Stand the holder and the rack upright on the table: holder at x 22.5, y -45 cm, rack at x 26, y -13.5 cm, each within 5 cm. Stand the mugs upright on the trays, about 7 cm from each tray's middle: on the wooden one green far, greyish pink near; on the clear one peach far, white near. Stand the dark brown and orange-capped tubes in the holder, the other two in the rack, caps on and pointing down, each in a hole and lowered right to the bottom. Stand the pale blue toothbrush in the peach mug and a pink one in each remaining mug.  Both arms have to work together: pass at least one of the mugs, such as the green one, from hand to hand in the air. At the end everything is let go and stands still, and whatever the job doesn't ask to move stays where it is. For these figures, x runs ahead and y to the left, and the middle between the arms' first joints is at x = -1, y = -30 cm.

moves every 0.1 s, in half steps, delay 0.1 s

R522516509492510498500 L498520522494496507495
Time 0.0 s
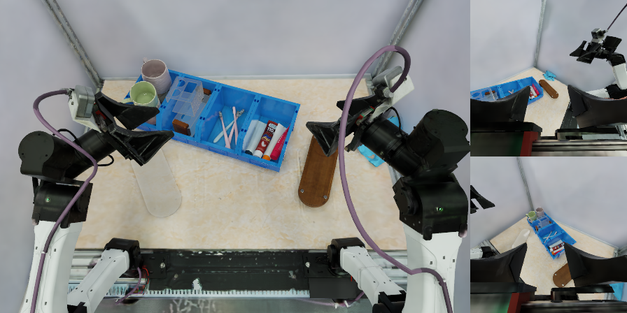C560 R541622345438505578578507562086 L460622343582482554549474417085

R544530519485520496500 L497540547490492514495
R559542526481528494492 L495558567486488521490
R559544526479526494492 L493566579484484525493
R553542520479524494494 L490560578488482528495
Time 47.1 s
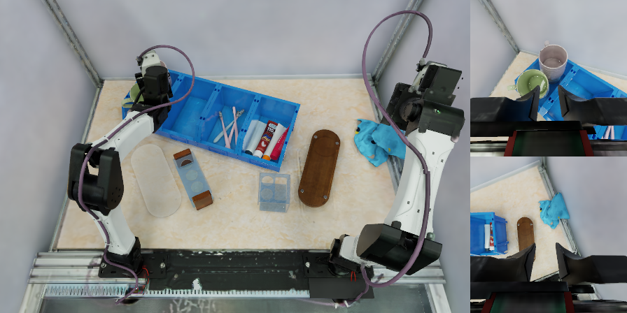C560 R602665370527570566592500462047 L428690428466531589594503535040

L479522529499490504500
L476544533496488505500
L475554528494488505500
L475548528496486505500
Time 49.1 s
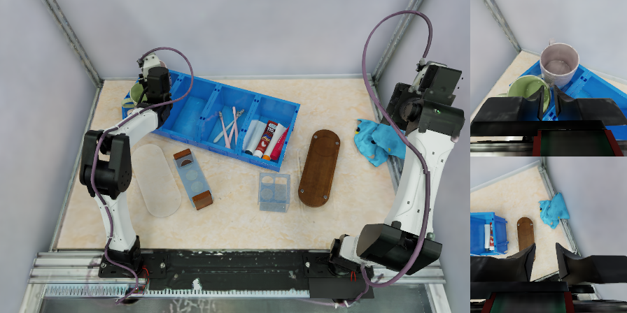C560 R602665370527570566592500462047 L422701437459531586591505542018

L498498499502500501493
L500496500502500501492
L500498500500500500495
L500498500500500500490
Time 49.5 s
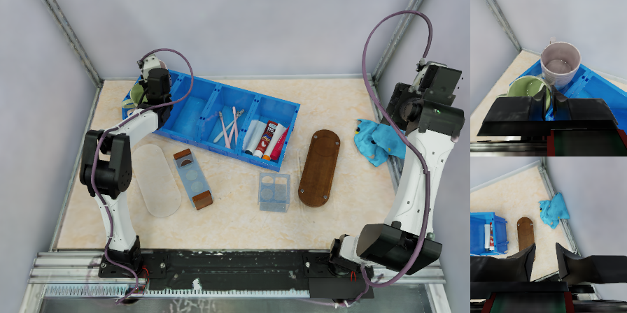C560 R602665370527570566592500462047 L422701437458530586590505542010

L500498500500500500490
L500498500500500500490
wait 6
L499474498
L499450498
L498426493
L495402488
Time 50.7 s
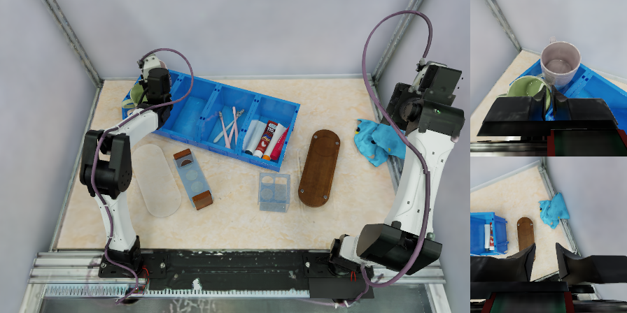C560 R602665370527570566592500462047 L422701437459532585591506542010

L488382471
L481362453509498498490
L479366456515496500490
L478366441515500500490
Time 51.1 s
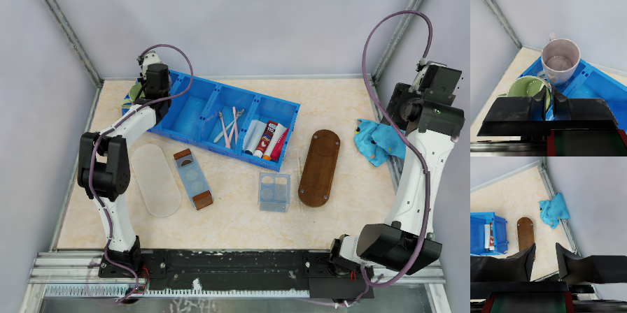C560 R602665370527570566592500462047 L422697434460537584591509540010

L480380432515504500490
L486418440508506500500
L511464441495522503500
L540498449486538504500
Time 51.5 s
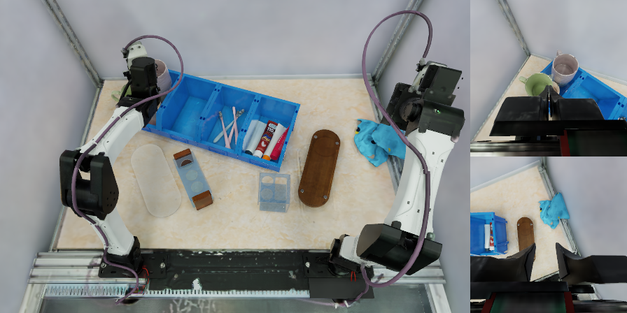C560 R602665370527570566592500462047 L419680426459530586591506541000

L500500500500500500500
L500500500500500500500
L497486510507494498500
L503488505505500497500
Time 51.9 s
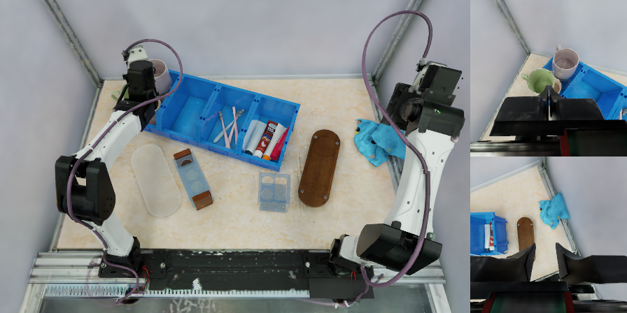C560 R602665370527570566592500462047 L419682423462533586593510537000

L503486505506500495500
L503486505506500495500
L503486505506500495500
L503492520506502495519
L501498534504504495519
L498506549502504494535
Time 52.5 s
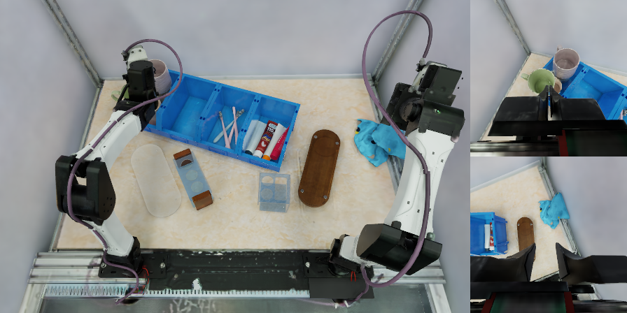C560 R602665370527570566592500462047 L419682423462533586592510537009

L502512559502506494520
L501524561502508494514
L502532559502508494500
L504520545504508495500
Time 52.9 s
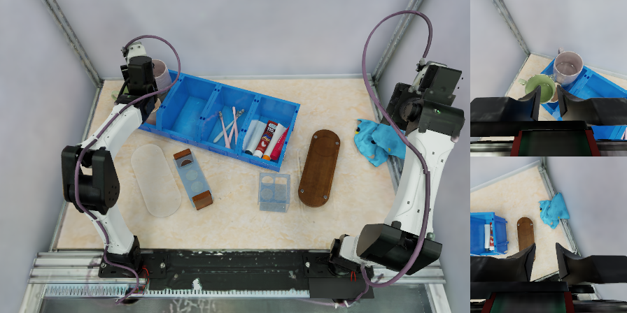C560 R602665370527570566592500462047 L416686430461535585592510538036

L505518541506508495500
L506510535507508496500
L506508535509508496500
L506512531507506498500
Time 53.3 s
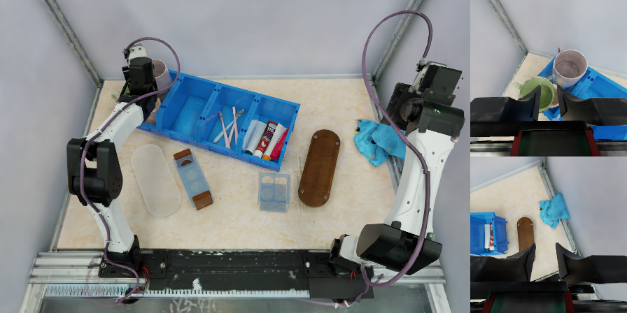C560 R602665370527570566592500462047 L415691434462536585592510538036

L508510523507506498500
L510508517507506498500
L510508515505508497500
L509516511502508499500
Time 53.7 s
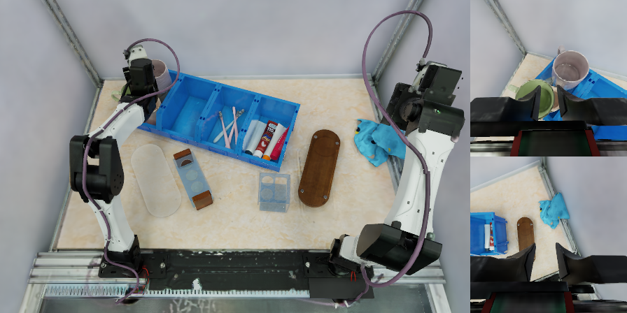C560 R602665370527570566592500462047 L414693436462534586592508538036

L508528509501506498500
L508532507498506499500
L509532505498506499500
L510526503498506499500
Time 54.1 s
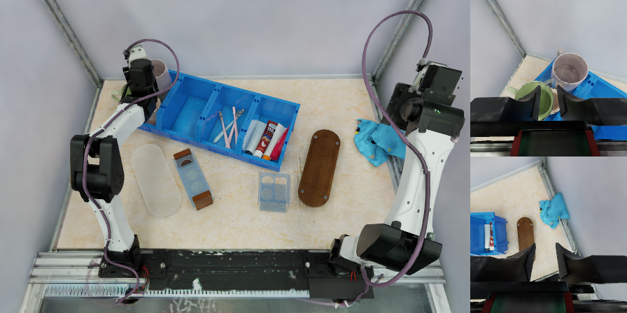C560 R602665370527570566592500462047 L414694437462533586592507538036

L508520502498506499493
L508518502498506499493
L508518502498506499486
L508518502496506499491
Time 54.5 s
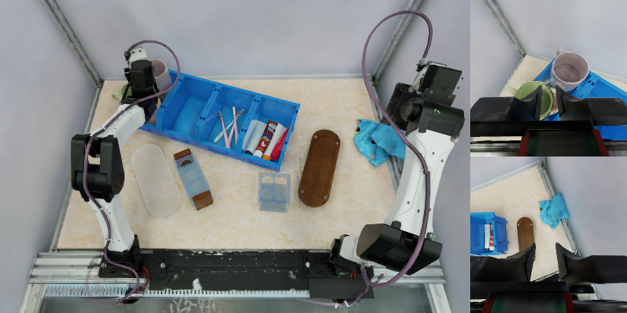C560 R602665370527570566592500462047 L414695437462533587592507537029

L506514502496504501487
L504508501498504499492
L500502500500502500489
L500500500500500500493
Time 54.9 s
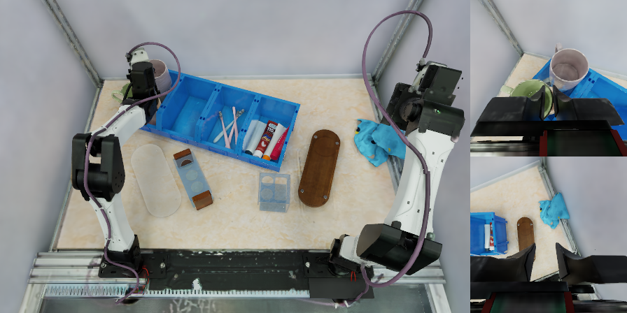C560 R602665370527570566592500462047 L415697438464534587593507535015

L501500498500500500491
L499500498500498500492
L499500498500498500486
L499500498500498500487
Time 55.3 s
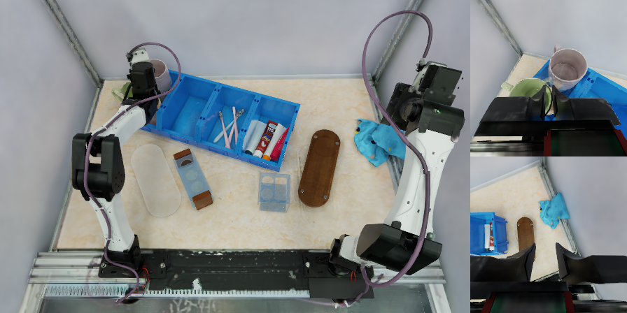C560 R602665370527570566592500462047 L416697438465534587594508534013

L499500498500498500487
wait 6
L501492502502500499490
L506484508506500495490
L506484508505500497523
L504484507505500497523
L504484507505500497521
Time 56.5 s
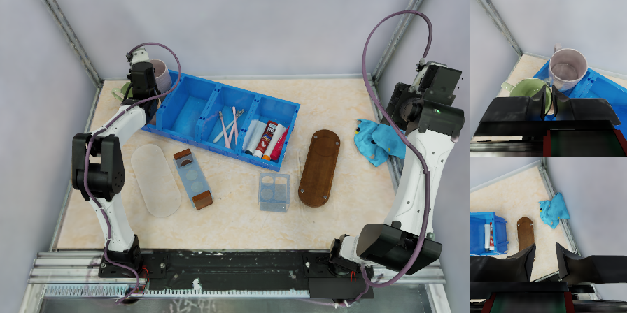C560 R602665370527570566592500462047 L416697438465534588594507534023

L504484507505500497500
L504484507505500497500
L506484508505500497500
L504484507
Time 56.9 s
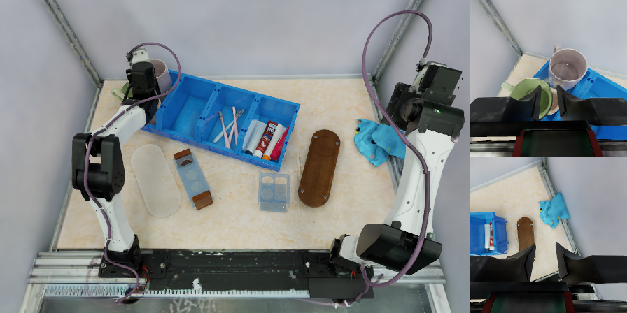C560 R602665370527570566592500462047 L416697438465534588594507535034

L505486504495504496500
L506488500483510495500
L510494495473514492500
L508510488463516491500
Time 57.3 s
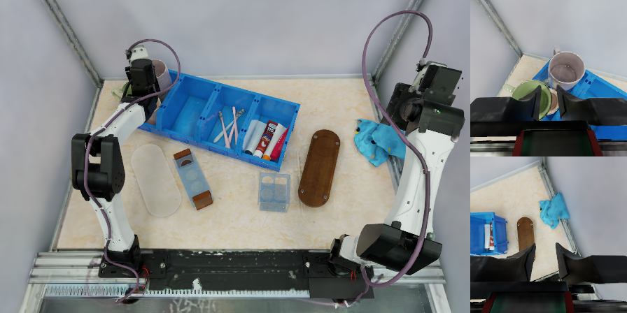C560 R602665370527570566592500462047 L416693439466535587594506534034

L508528481456518493500
L509540478450520492500
L510548474450520494500
L509548469450520494500
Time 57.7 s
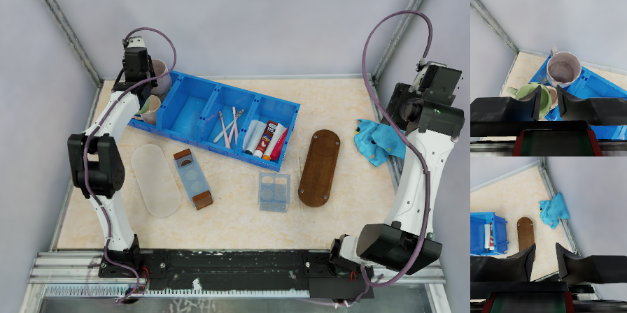C560 R602665370527570566592500462047 L416691439473547584596507527034

L508548471460516495500
L506548473470512495500
L504542478480508498500
L503530484485506500500
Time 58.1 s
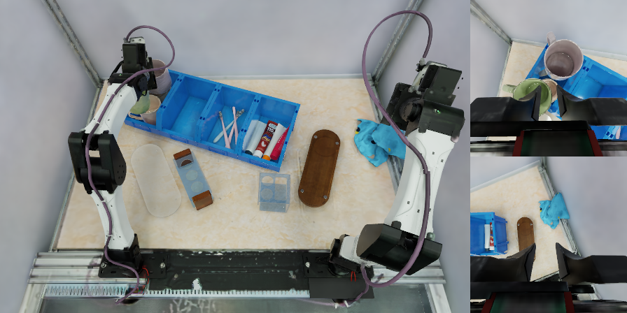C560 R602665370527570566592500462047 L417695437479560577597507521034

L501524490489506501500
L501522490489506501494
L500520492492506500494
L500520492492504500488
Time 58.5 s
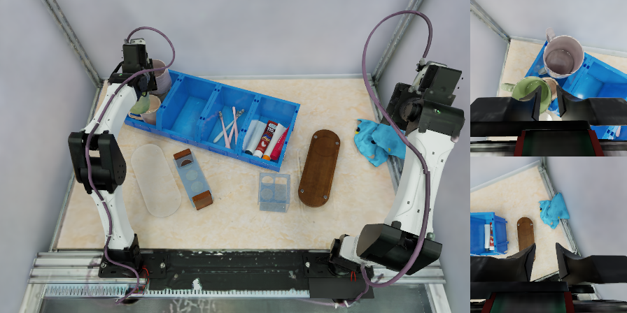C560 R602665370527570566592500462047 L417696436479561576598507521031

L500518494494504500492
L499516496493504502487
L499512496496502501492
L499508498498502501489
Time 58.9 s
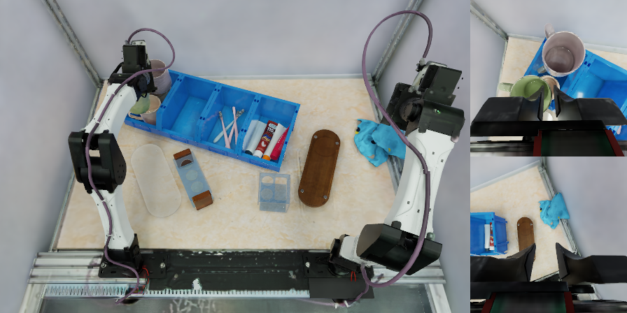C560 R602665370527570566592500462047 L418698435481564575598508519018

L499502498500500500493
L498500499500500500492
hold
L496498499499498502492
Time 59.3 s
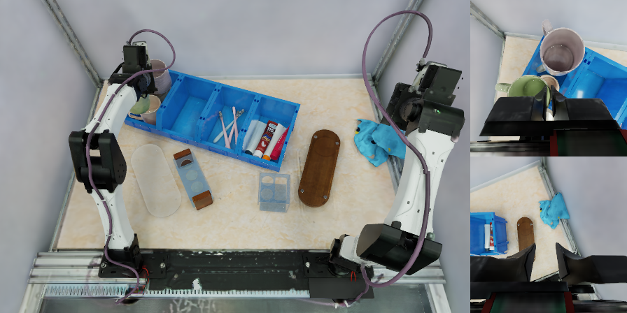C560 R602665370527570566592500462047 L418699435482564574598507517008

L496498499499498502492
L496498499499498502492
hold
hold
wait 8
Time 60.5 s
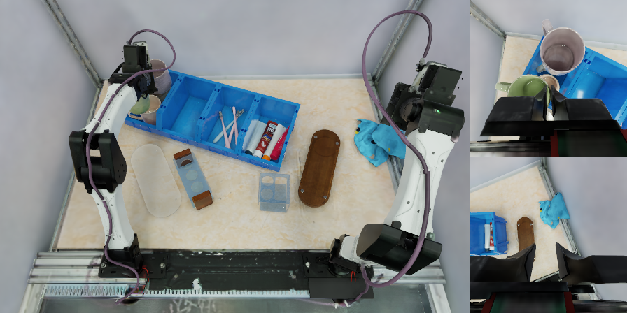C560 R602665370527570566592500462047 L418699435482565574598508517008

hold
hold
L499476502502500499493
L501452502504500499493
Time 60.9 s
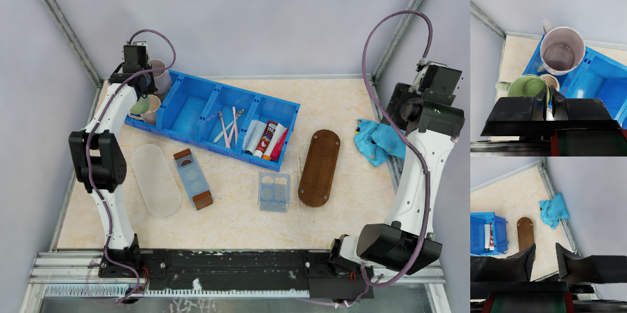C560 R602665370527570566592500462047 L418699435482565574598508517007

L501426502505500497493
L505404506510500495494
L502382499516502494494
L500372487518502495494
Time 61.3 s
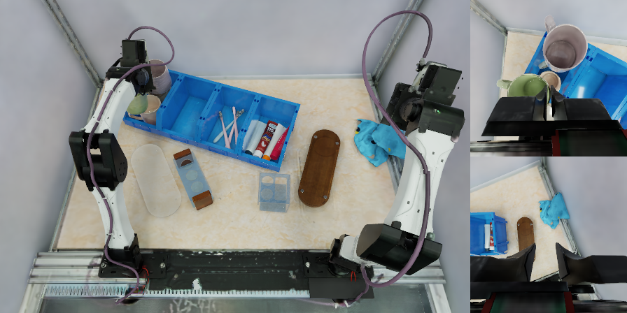C560 R602665370527570566592500462047 L417695433481569570598509518006

L495386461518504495494
L493386440516504494494
L495384438520506495494
L524392438520522497494
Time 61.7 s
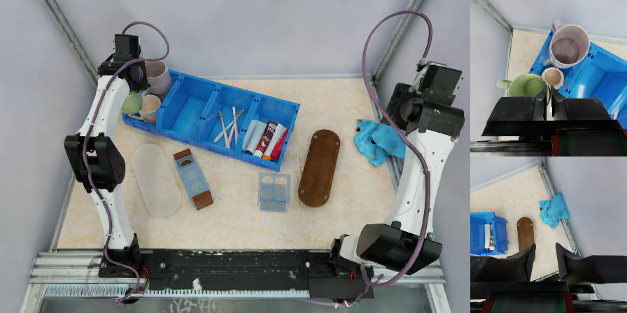C560 R602665370527570566592500462047 L414690428479571567598510519006

L554410443519540499494
L583438445514554502494
L600452450512562503494
L613452456513568504494
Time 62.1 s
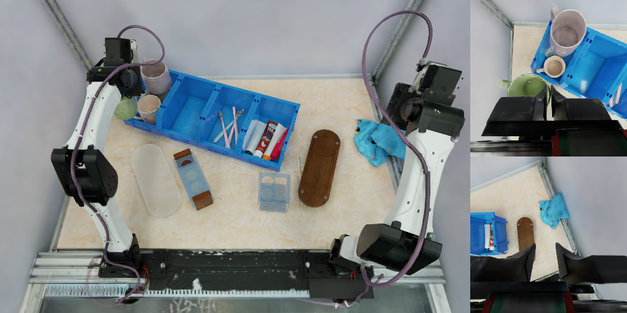C560 R602665370527570566592500462047 L415686417485573567599512509006

L619450458514572502494
L615446455514572502494
L610446453514570502494
L609450447514570502494
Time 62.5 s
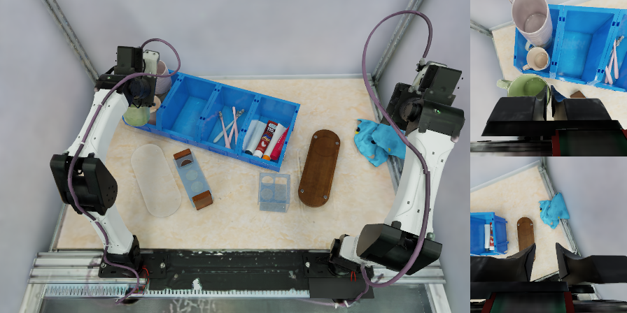C560 R602665370527570566592500462047 L428688410502576564597515480006

L611456443510570501494
R472506504496498507500 L611460441510570501494
R443512510492498514500 L609462440510570501494
R417518513488496519500 L600464444510564501494
